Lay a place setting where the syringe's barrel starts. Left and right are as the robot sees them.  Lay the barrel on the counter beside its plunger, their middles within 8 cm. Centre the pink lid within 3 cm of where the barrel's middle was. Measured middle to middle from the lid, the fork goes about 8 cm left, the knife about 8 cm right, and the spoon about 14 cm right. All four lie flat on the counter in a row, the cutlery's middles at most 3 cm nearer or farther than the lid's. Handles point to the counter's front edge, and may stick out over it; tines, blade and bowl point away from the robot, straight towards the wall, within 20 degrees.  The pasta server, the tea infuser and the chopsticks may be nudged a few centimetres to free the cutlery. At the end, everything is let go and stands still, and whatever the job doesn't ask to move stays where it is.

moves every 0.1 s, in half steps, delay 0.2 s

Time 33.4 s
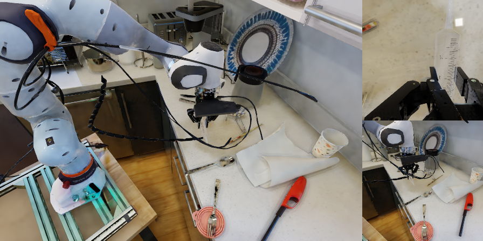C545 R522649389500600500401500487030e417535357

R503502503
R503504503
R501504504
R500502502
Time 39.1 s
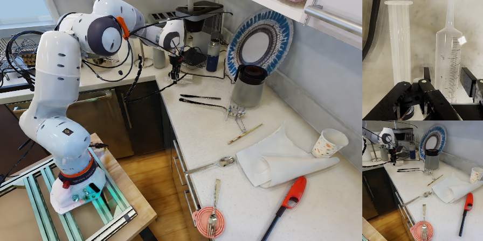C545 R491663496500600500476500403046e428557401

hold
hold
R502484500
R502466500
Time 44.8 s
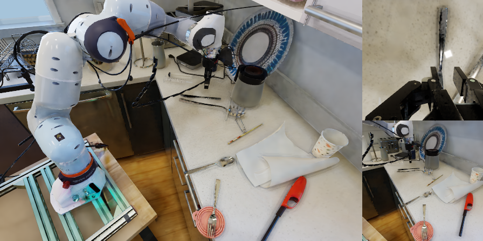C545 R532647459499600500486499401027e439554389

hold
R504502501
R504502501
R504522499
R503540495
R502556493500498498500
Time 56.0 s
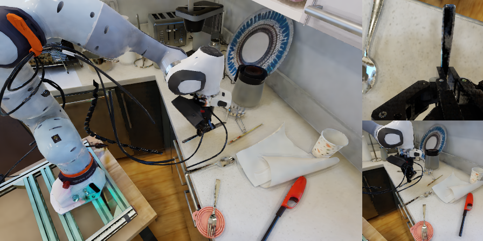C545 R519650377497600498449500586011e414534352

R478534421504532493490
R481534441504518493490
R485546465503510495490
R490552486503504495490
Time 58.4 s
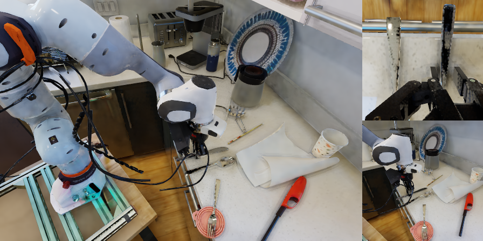C545 R515664363499600500471500596027e415534351

hold
R500488502
R500476502
R500452502
R500430500
R496412501
R493402498
R491424496
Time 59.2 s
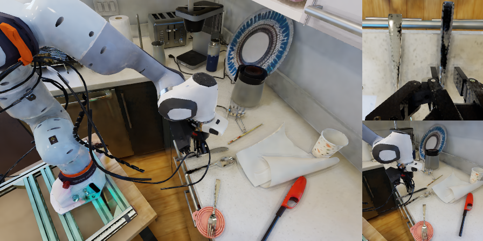C545 R516660363500600501471499596027e414534350

R489448497
R489472497
R489484497494502501500
R491490496494504501500
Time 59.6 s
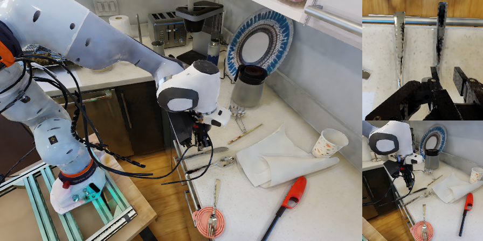C545 R517651363501600502470498595027e409534347

R491490496494504501500
R491490496494504501500
R493490498
R496492499
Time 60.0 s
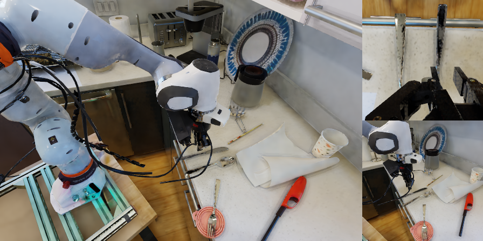C545 R516651363500600501471500596027e408533346

R498494499
hold
hold
hold
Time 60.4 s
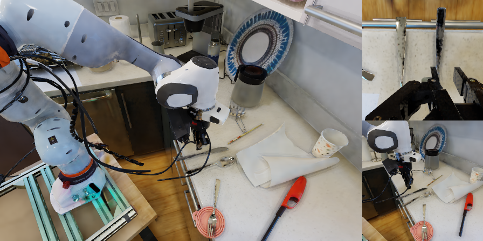C545 R515649363500600499472501596027e407533346

R500504502
R500504502
R500504502
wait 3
R502504500e505500503
R505502495500508500500e505500503
R507502486500518500500e507500504
R513498476500530500500e508500506
R519496467500544500500e511500510
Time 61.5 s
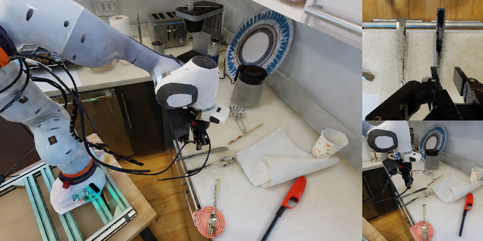C545 R515649363500600499473501596027e407533346

R525492461500554500500e513502511
R532490455500564498500e518502514
R535490450500574498500e522502515
R536490446500580500500e527502516
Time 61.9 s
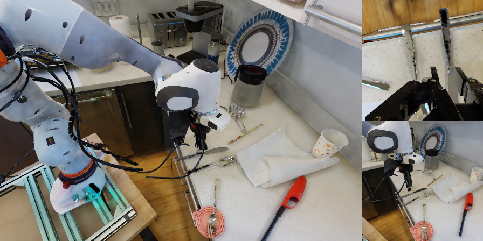C545 R516649357500600498494502600027e408533346

R536492444502586500500e531504515
R535492440502592500500e532504515
R534494438504596499500e534504512
R534494436504598501500e535506510
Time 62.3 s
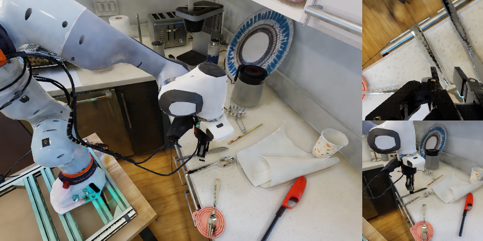C545 R520648348501600497533502594027e409534347

R532496437504598501500e537506507
R531496435504598501500e538508505
R530498437504596501500e538508503
R528498439504594501500e537508501
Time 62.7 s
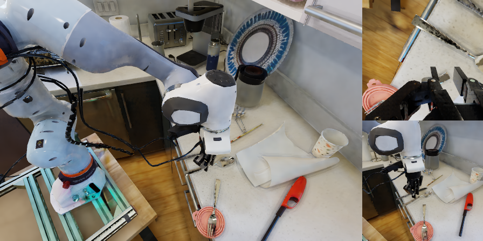C545 R523647337501600497574502568027e412534348

R527498442504590501500e537508499
R524498447506586500500e534508498
R523498451506580500500e532508496
R520500454506572500500e530508495
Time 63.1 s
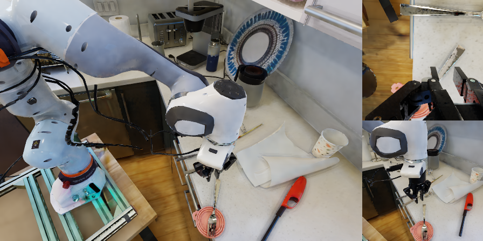C545 R525647327500600497596501527027e416535348

R519500458506562500500e527508493
R516500463506552500500e523506494
R514498474504542501500e519506493
R513498485504530501500e515504494
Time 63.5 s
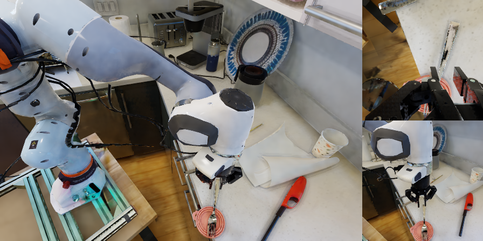C545 R527647320500600498600500493027e419535347

R514498497504518501500e512504497
R511498503504510499500
R511498503504506499500
R509496504504504499500
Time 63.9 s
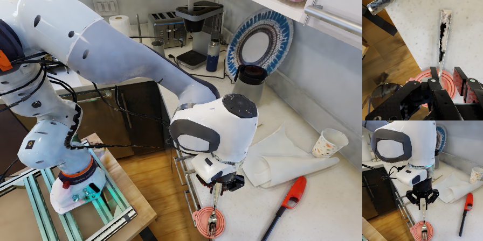C545 R527647317500600498598500479027e420536347

R509496504
R509498502
R507498502
hold
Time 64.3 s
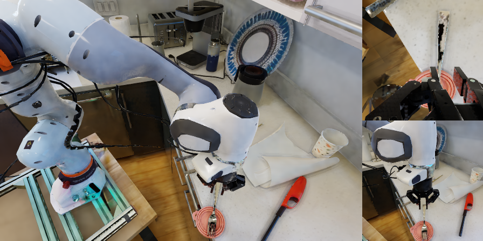C545 R528647317500600499597500477027e421536347

hold
hold
hold
hold
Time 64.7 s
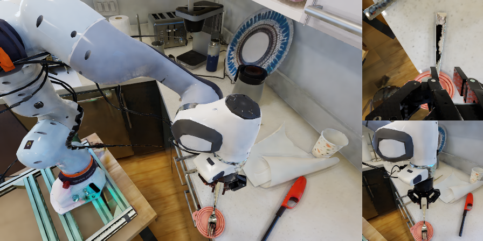C545 R529647317500600500597500476027e421536347

hold
R499518494
R498536490500502500500
R499552486
R501562485
R501552489
R500548494
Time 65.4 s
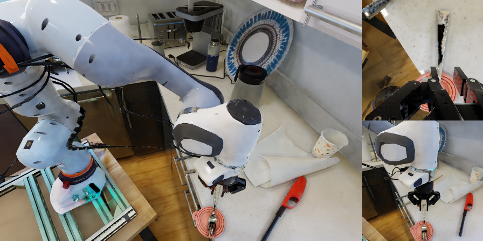C545 R528651316498600500597502475027e423537346

R501540496
R500530498
R500528498
R498526499
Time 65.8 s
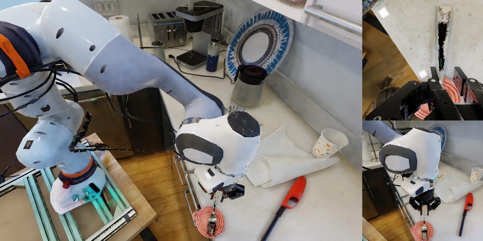C545 R529657316497600500597502474027e427538346

R498524499
R498524499
R498524499
R498524499
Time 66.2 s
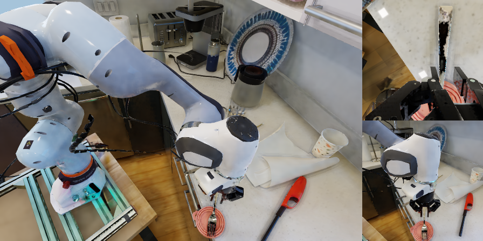C545 R529660315498600500597502474027e429539346

R498520499
R498514499
R498510499
R498506499
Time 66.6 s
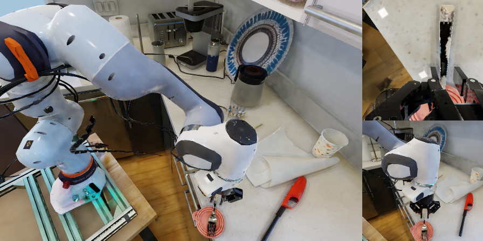C545 R528663315497600500597502474027e430539346

R498506499
R496504499
R496502499
R496498501
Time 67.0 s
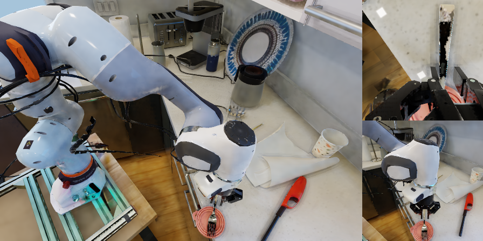C545 R529664315499600500597501475027e430539346

R496494501
R496492501
R498492500
R498496500
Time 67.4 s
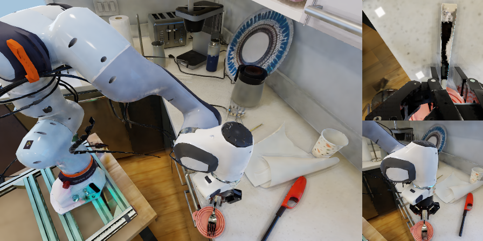C545 R529664315500600500597500476027e430539346

hold
hold
hold
hold
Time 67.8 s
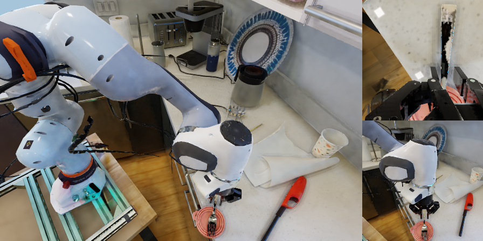C545 R528664315500600500597500476027e429539346

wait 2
R500500500500500502472
R500500500500500502472
R500500500500500502475
R500500500500500502484
R500500502500500502490
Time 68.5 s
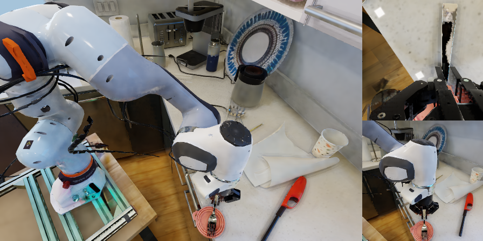C545 R528664315500600500597500475012e429539346

R500500502500500502491
R500500502500500502491
hold
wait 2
R504500499
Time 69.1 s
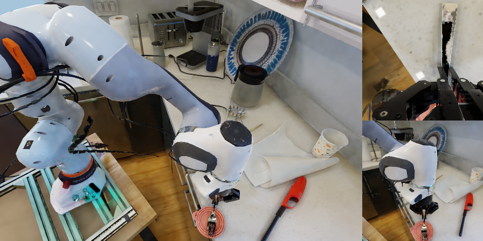C545 R528664315500600500597500476009e429539346

R514500505
R522500513
R527502518
R528502520
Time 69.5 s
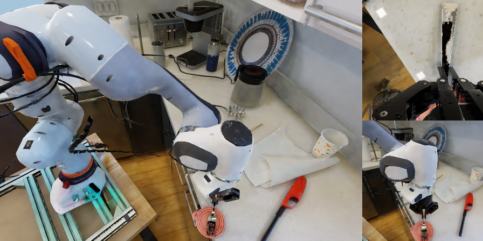C545 R528664316499600500597501476009e429539346

R525504517
R519502512
R519502512
R520502514
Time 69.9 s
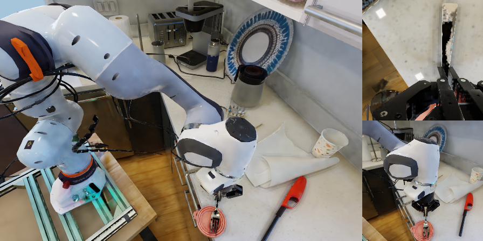C545 R531663319499600500597501477009e431540347

R520502516
R521504518
R518504514
R513504511
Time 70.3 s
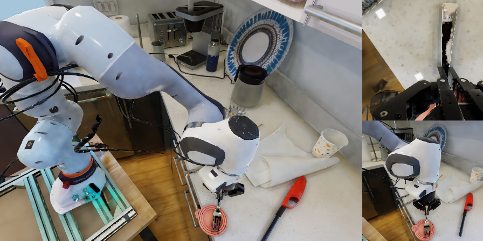C545 R532663320499600500597501477009e432540347

R510504508
R510502506
R510502506
R510502506
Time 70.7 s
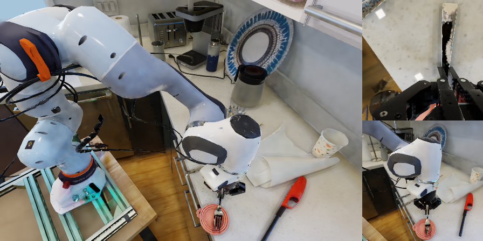C545 R533663321499600500597501477009e433540347

R507502504
R504502501
hold
R499502496
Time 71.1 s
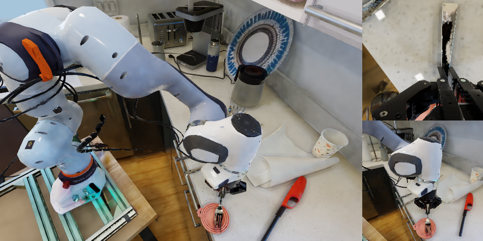C545 R534663322499600500597501476009e433541347

R499502496
R499502496
R499502496
R499502496
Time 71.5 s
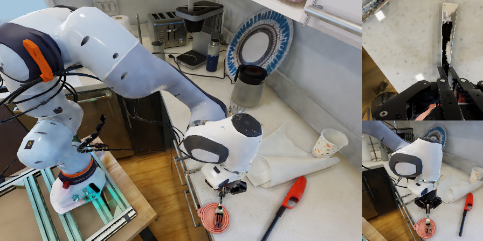C545 R534664322499600500597501475009e433541347

R499502496
R499502496
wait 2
R500490498
R500478498
R500456498
R500434498
R496414501
R491402504
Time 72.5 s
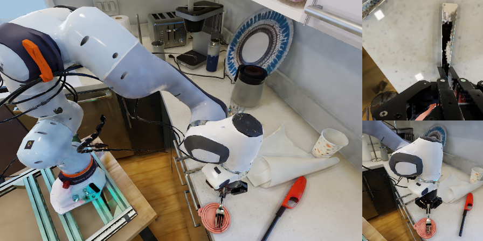C545 R535662321500600500597500475009e433541347

R487422505
R485446506
R484470504
R486486503
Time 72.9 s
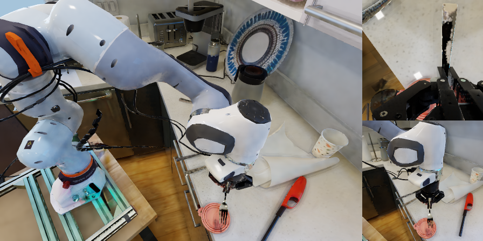C545 R536652321500600500597500476009e430539347

R488490503
R492492502
R495494503
R497496503
